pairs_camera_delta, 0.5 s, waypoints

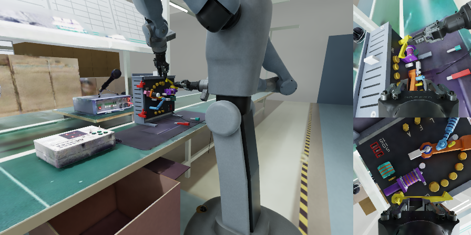R -7 -212 1195, -82 -13 55, -49 -31 -81, 28. L -76 -226 1036, 3 56 83, 67 60 -43, 35. Camera 309, 0 -97 -24

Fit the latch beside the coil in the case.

R: position x=-3 y=+10 z=-1 rotation rx=+12.3 ry=+1.6 rz=-8.4 grip=-28 | L: position x=+0 y=+0 z=+0 rotation rx=+0.1 ry=-0.1 rz=-0.1 grip=+1
